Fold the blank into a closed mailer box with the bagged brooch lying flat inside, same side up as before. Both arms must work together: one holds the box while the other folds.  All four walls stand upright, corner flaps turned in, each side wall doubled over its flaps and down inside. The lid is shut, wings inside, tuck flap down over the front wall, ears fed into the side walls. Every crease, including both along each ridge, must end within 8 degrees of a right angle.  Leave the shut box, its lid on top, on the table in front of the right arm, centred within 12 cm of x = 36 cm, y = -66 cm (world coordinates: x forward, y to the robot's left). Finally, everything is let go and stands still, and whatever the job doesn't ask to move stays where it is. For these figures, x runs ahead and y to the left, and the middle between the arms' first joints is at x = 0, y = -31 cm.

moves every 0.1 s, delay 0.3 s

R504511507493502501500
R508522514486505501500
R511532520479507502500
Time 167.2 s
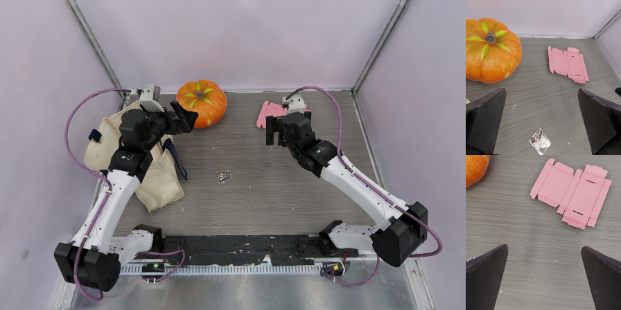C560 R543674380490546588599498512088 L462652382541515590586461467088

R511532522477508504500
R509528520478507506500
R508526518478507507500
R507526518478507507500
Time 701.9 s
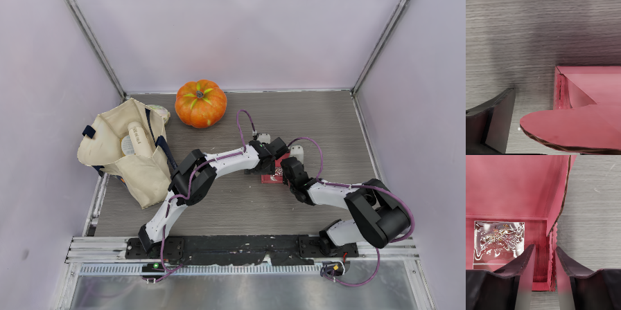C560 R558731367505562578600490502023 L525733370500589546600501499066

R503499500502502503500 L498506499
R504499499502502503500 L498506499
R504499499502502502500 L498506499
R504499499502502502500 L498506499
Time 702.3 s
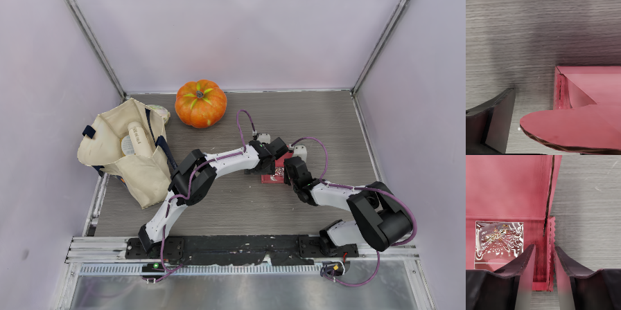C560 R558731367501563578600496502023 L525733370500589546600501499066

R503499501 L498506499
R502499502 L498506499
L498506499
L498506499
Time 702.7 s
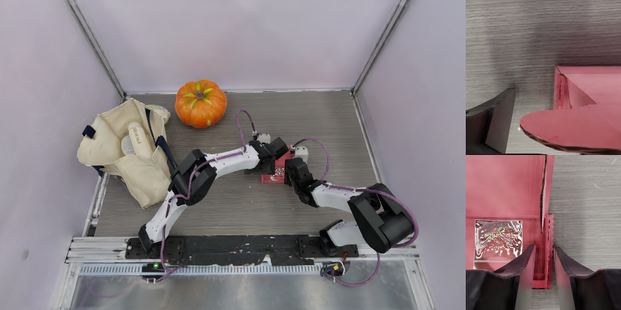C560 R559731367501562578600497501023 L525733370500589546600501499066

L498506499
L498506499
R500502499 L498506499
L498506499
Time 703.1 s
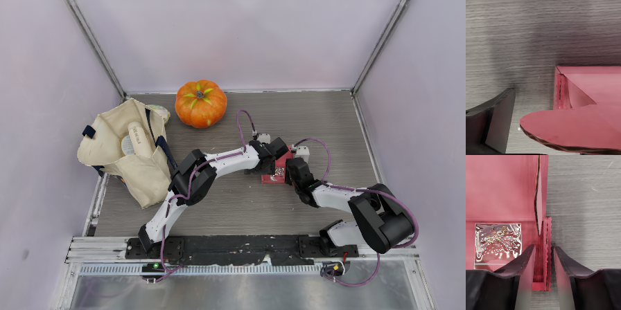C560 R559731367501561579600498500023 L525733370500589546600501499066

L498506499
L498506499
L498506499
L498506499
L498506499
L498506499
L498506499
L498506499
L497506499
L498506499
R501493500501500501500 L498506499
R500487500502500502500 L498506499
R500481499 L498506499
R500478498 L498506499
R500478498501500500500 L498506499
R499478499 L498506499
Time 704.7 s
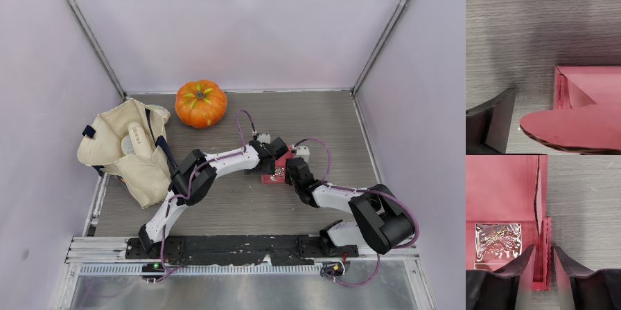C560 R559730367501560580600499500023 L525733370500589546600501499066

R498481501 L498506499
R498484503 L498506499
R498488503 L498506499
R498490503 L498506499
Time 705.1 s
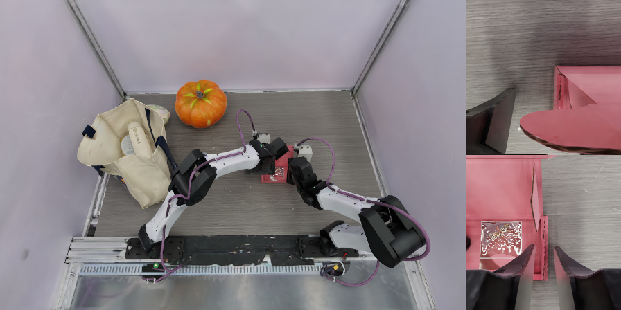C560 R560726366501560580600499500023 L525733370500589546600501499066

R498489504 L498506499
R497488505 L498506499
R497488505503500501500 L498506499
R498491504 L498506499
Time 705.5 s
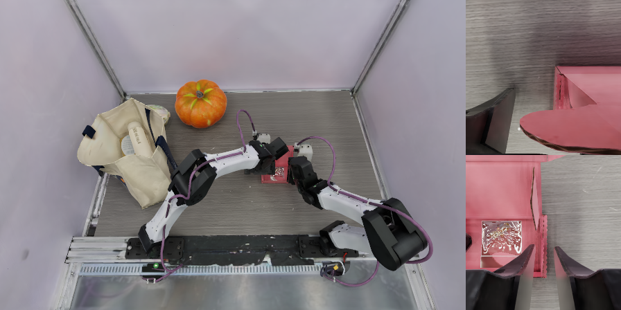C560 R560725366501561579600499500023 L525733370500589546600501499066

R500496501 L498506499
R500500500 L497506499
L498506499
L498506499
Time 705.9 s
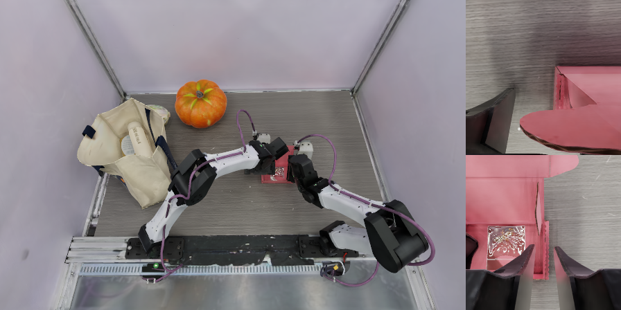C560 R559722367501559581600500499023 L525733370500589546600501499066

R505500498498500508500 L498506499
R510499496497499516500 L498506499
R513499493496499523500 L498506499
R513502489494497527500 L498506499
R507513485491493528500 L498506499
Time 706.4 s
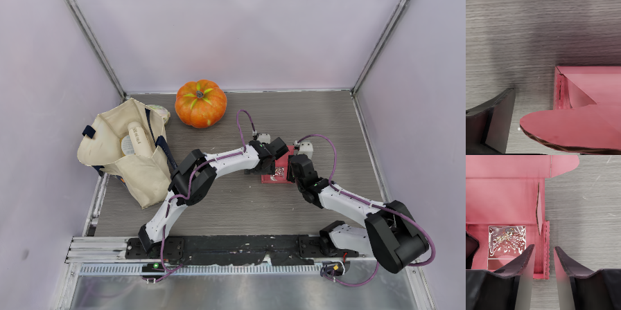C560 R560721367500559581600502499023 L525733370500589546600501499066

R502520485490491528500 L498506499
R498521486490489527500 L498506499
R493518488492489525500 L498506499
R491512492495489523500 L498506499
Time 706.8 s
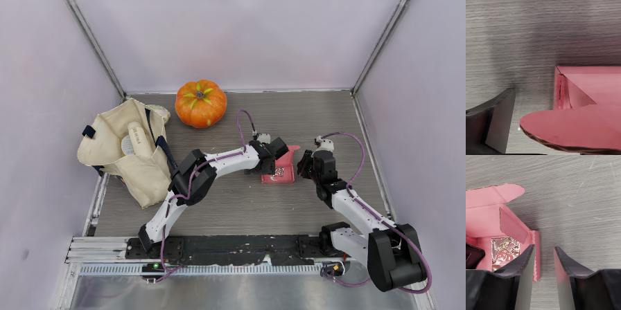C560 R568717369491557582597525493023 L525733370500589546600501499066

R491507494498490522500 L498506499
R492505495499491521500 L498506499
R494504495499492521500 L498506499
R492504494500492517500 L498506499
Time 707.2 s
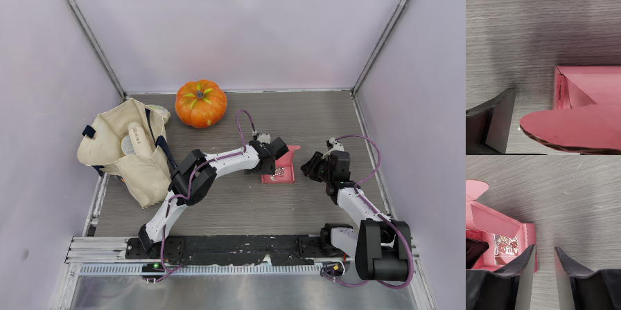C560 R571721367477560577590544493023 L525733370500589546600501499066

R490502494500492513500 L498506499
R489500494502493508500 L497506499
R490500494502494506500 L498506499
R492501495501495505500 L498506499
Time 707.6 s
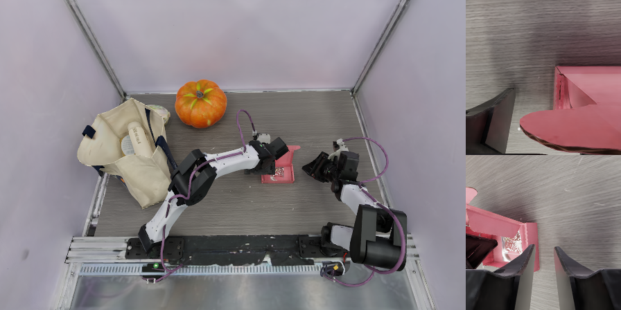C560 R573722367467558575582557493023 L525733370500589546600501499066

R493502495501496504500 L498506499
R494504494500497504500 L498506499
R496504495500498502500 L498506499
R498503497 L497506499
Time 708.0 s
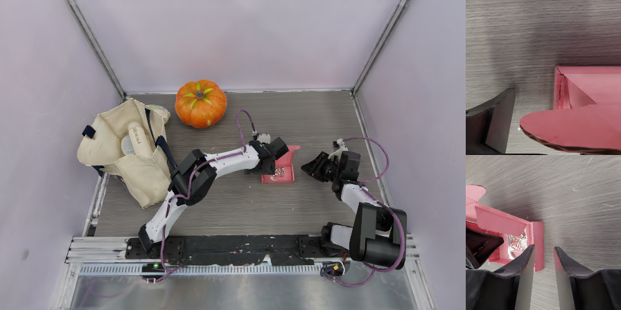C560 R571721367462555574580560497023 L525733370500589546600501499066

L498506499
L498506499
L498506499
L498506499
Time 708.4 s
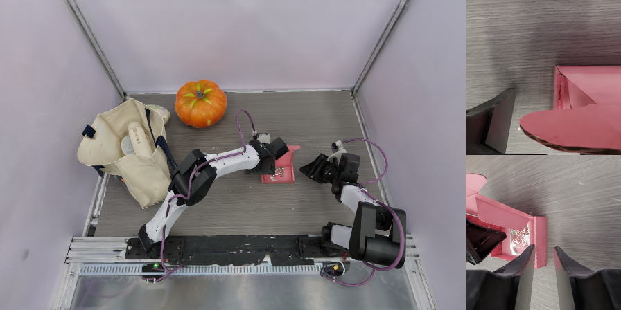C560 R570722366459554574579562499023 L525733370500589546600501499066

L498506499
L498501500
L498496500500500501500
L499491500501500501500
L499486501
L499486501
L499486501
L499486501
L499486501
L500487501
L502489502
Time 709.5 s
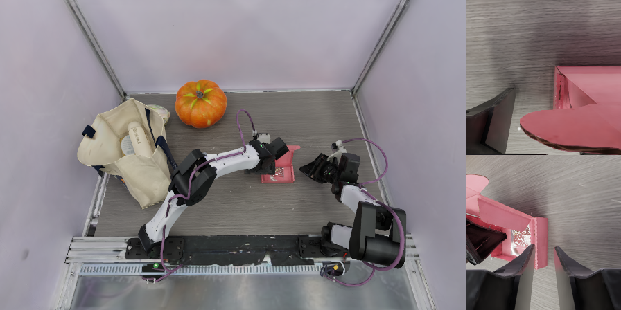C560 R570722366459553574579562499023 L525733369499589546600501499066

L502492502
L501493503
L501494503
L501494503
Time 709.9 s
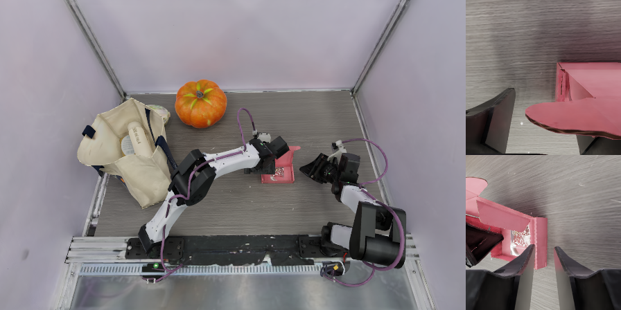C560 R570722366459554574579562499023 L524731369498589545600503499066

L501495503
L501495503
L502495502
L502495502
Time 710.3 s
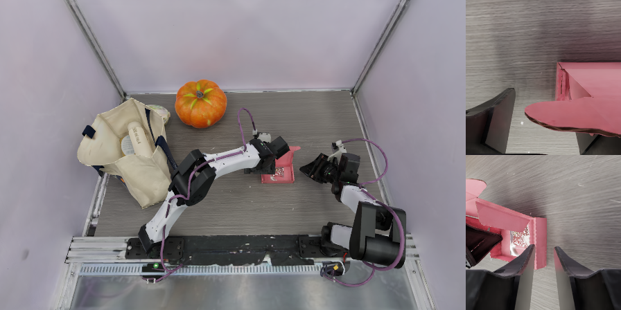C560 R570722366459554574579562499023 L524731369498589546600503499066

L502495502
L502496502
L502496502
L502497501
L501499501
hold
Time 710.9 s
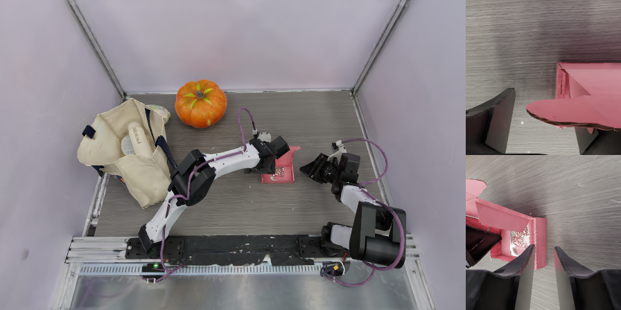C560 R570722366459554574579562499023 L524730369498589546600503499066

hold
hold
hold
hold
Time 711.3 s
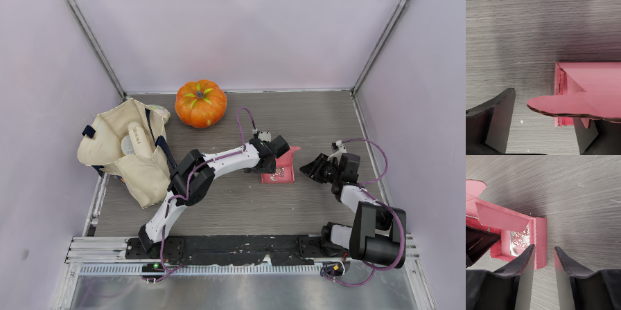C560 R570722366459554574579562499023 L525730369499589547600502499066

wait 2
L499496499502500500500
L499490499504500500500
L499484499506500500500
L498482498507500501500
L497485494508500502500
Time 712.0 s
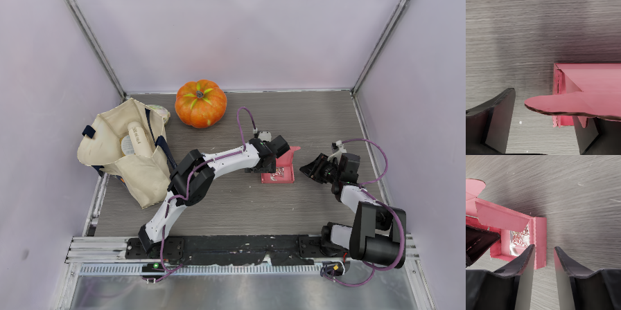C560 R570722366459554574579562498023 L525729370499588547600501499066

L495491490508500503500
L493494488508499503500
L494495488509499503500
L495496490508499502500
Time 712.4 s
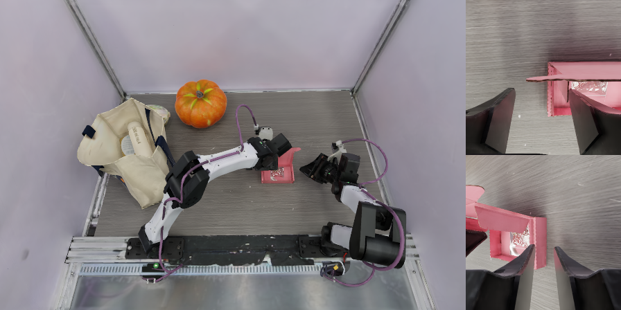C560 R570722366459554574579562498023 L526721370502583555600499498066

L496498491507498502500
L495501493505498502500
L495504493504498502500
L494505492504498502500
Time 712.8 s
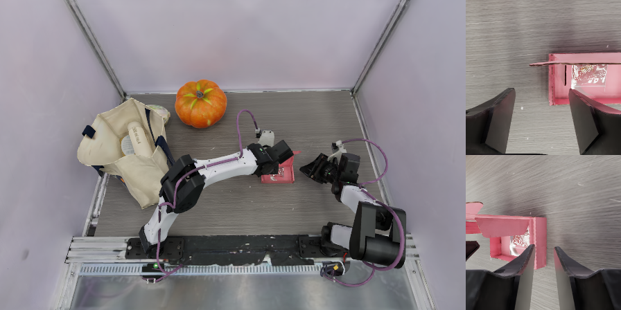C560 R570722366459554574579562498023 L526717366501579561600500497066

L494505491504499502500
L495504493503499502500
L496505496
L496506499
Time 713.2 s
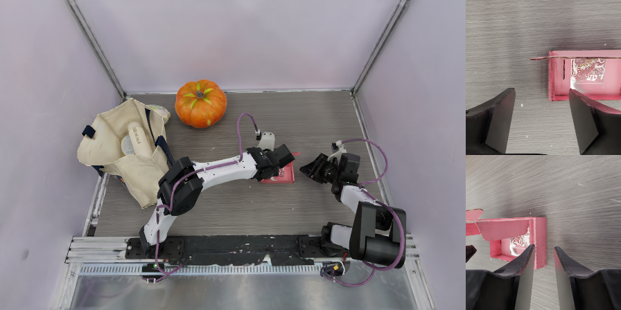C560 R570722366459554574579562498023 L526717364501576565600500498066

L495507499
L495508499
L495508499
L495508498
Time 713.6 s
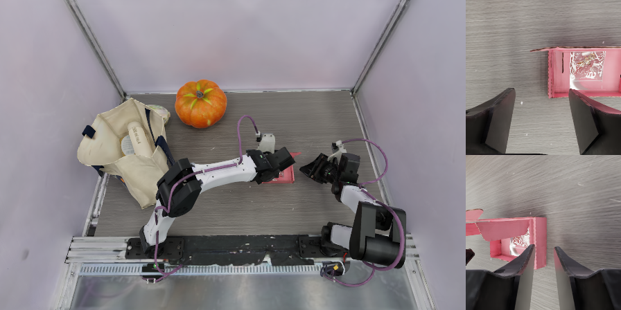C560 R570722366459554574579562498023 L526716364501575566600500498066

L496507498
L498505499
L500502499
hold
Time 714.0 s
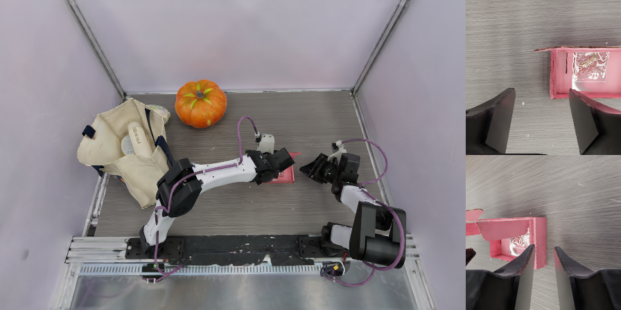C560 R570722366459554574579562498023 L525717364500575566600501499066

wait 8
L505495497501507500460
L510489493503513499460
L515483490505520499460
L518475489507524498472
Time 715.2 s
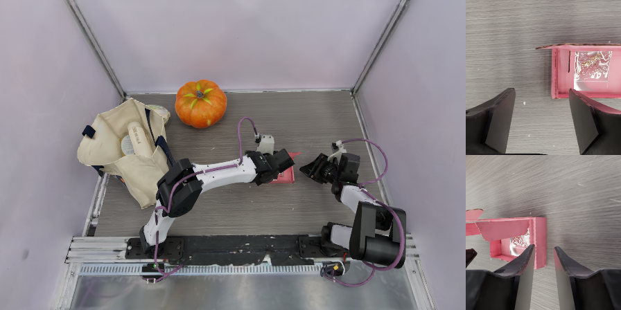C560 R570722366459554574579562498023 L525717363499575566600502499061

L523467490508526495477
L526465491507527494490
L523468496506528494500
L519471501505530494500
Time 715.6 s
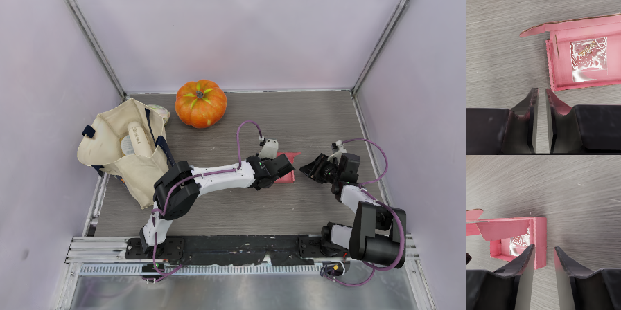C560 R570722366459554574579562498023 L527716360507573568599505484005

L515473504504532495500
L515471506504533494500
L515468511505533493500
L514468511505533492500
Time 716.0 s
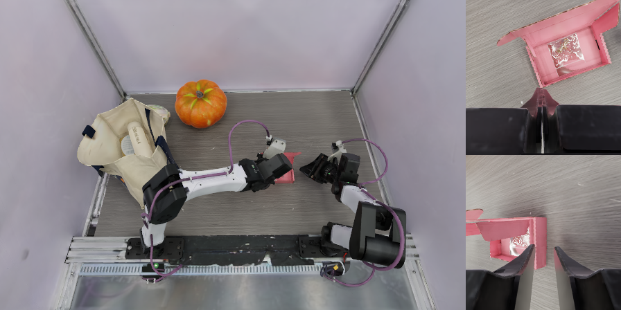C560 R570722366459554574579562498023 L531709358526569568592504462000

L515469509505535492500
L516469506505535492500
L514472510504536492500
L512476514504537492500
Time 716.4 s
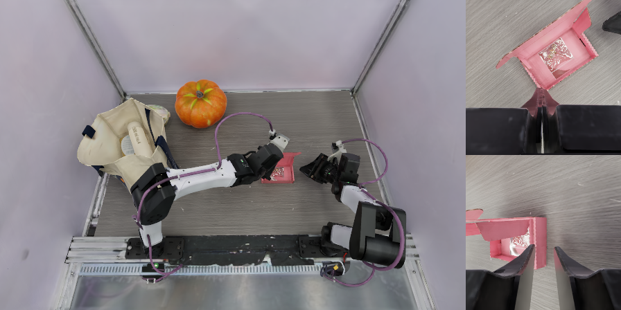C560 R570722366459554574579562498023 L532704361544566560579502439000

L511477517503537492500
L513475520503538491500
L517474519504538490500
L516482517502539492500
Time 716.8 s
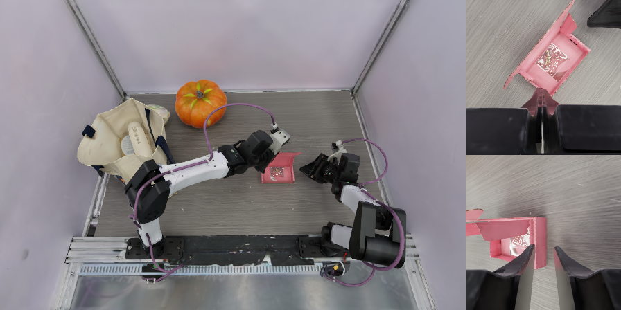C560 R570722366459554574579562498023 L532701365560565546561501421000

L512497512500539495500
L510506509499538497500
L508509507498537497500
L507509505498536497500
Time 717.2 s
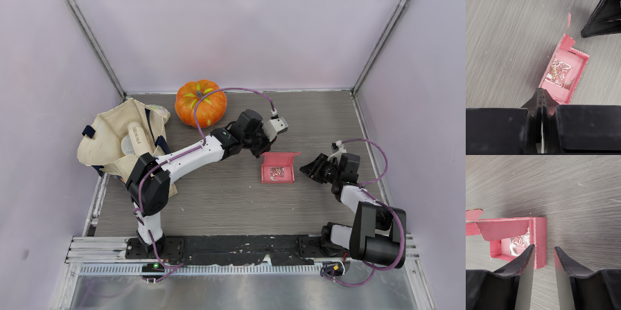C560 R570722366459554574579562498023 L534694374574560530537501407000

L506508505498536496500
L504507505497535496500
L502511499497530496500
L500515492496525496500
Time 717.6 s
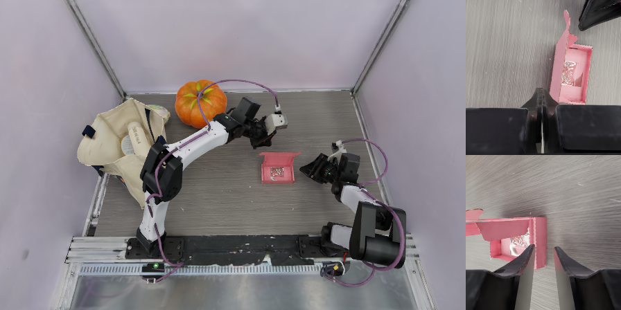C560 R570722366459554574579562498023 L537698381579561506507501400000

L498518485494520496500
L501515486495517495500
L503512492496515494500
L503512494496514494500
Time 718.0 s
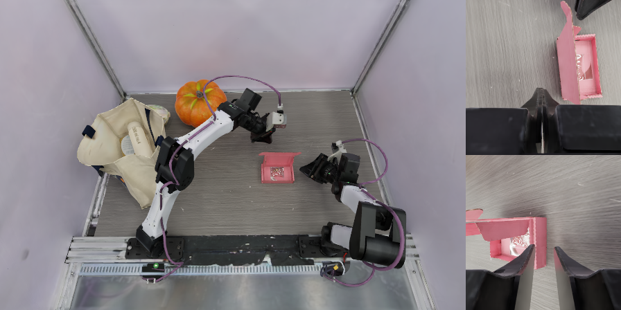C560 R570722366459554574579562498023 L537702384578562492488501401000

L503510494496512493500
L502509492495510493500
L501506490495509493500
L501506489495508494500
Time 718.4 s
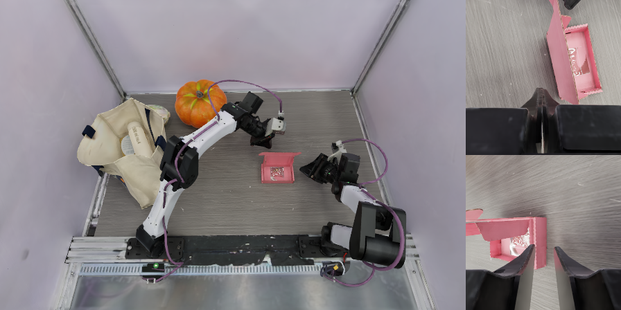C560 R570722366459554574579562498023 L537707382576562483478501403000

L500508489494507494500
L500511488494506495500
L501511487493506495500
L502507490495506494500
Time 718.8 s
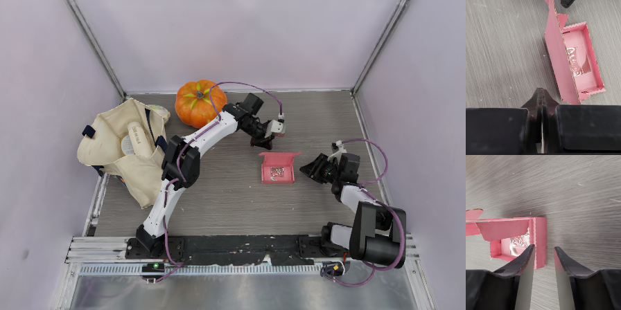C560 R570722366459554574579562498023 L538709382576562480473502404000

L504501492496506493500
L505500493496506493500
L505499493496505493500
L505499493495505493500
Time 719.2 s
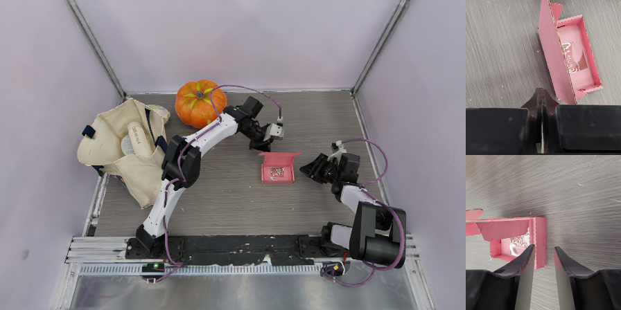C560 R570722366459554574579562498023 L537712380575563478472500404000

L505499492495505493500
L504499493495505493500
L503500494496504495500
L501501496496503496500
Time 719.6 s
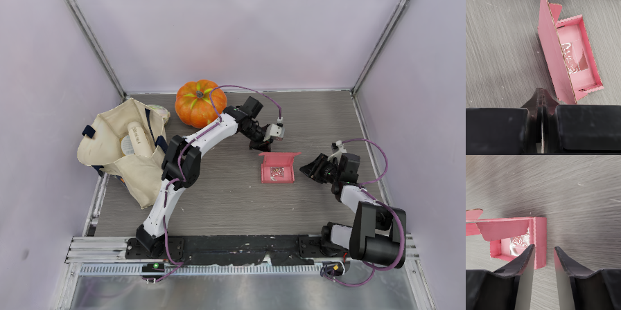C560 R570722366459554574579562498023 L537712380575562478471500404000

L500501498497501498500
hold
hold
hold
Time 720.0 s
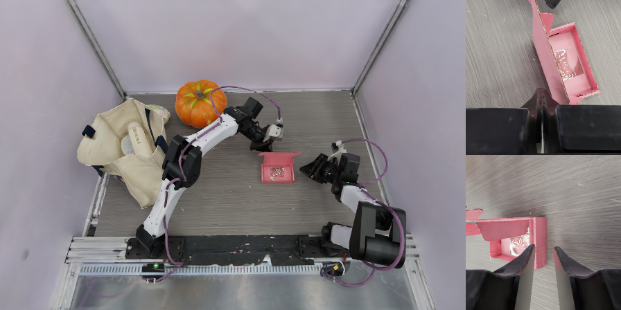C560 R570722366459554574579562498023 L538712378577558473468499405000

hold
hold
L500498498
L500497496
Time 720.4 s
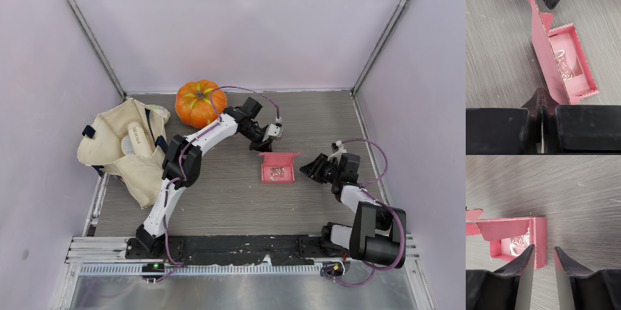C560 R570722366459554574579562498023 L538712378578557472467498406000

L500495494501499502500
L500492493
L502489492
L502489492503499501500
L502487492504499500500
L503484494505499499500
